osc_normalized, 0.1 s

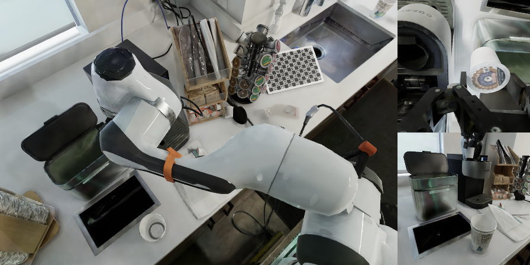R 684 174 359, 30 6 -95, -12 99 2, 50. Camera 262 240 1015, 34 -30 -89, -65 -76 0

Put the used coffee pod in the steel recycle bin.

[0.060, 0.069, -0.069, 0.008, -0.041, 0.014, 0.76]
